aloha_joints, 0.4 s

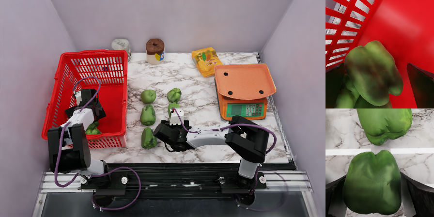R joints 66 104 53 -13 44 53, 233 -11 32, 76 1 -66, 3 -100 2, 77. L joints 10 84 41 -16 -26 -16, 283 423 53, 37 51 -78, 58 -78 -24, 103. Camera -159 45 959, 49 0 -87, 0 -100 0
[0.170, 1.471, 0.709, -0.282, -0.457, -0.274, 0.99, 1.152, 1.814, 0.933, -0.229, 0.774, 0.930, 0.74]

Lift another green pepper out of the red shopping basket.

[0.185, 1.495, 0.678, -0.266, -0.458, -0.277, 1.00, 1.143, 1.820, 0.919, -0.236, 0.757, 0.935, 0.84]
